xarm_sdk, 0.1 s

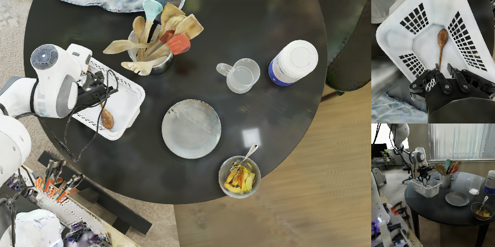R 484 112 79, -2 -15 -99, -87 50 -5, 34. Camera 506 -248 1385, 5 4 -100, 57 -82 0
arm.set_servo_cartesian([484.4, 111.8, 78.9, -176.8, -8.2, -120.4])
arm.set_gripper_position(328)

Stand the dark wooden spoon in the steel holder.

arm.set_servo_cartesian([486.8, 115.9, 39.0, -176.8, -8.3, -122.3])
arm.set_gripper_position(326)
